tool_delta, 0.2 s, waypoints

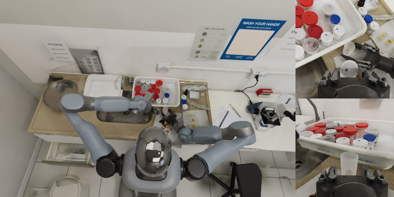R 154 1252 572, -40 44 81, 91 6 41, 57. L 84 1144 511, 42 88 21, 78 -24 -58, 43. Camera 1268, 1 88 48, 100 -1 0

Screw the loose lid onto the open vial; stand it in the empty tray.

R500500502500501500461 L500500500500500500480
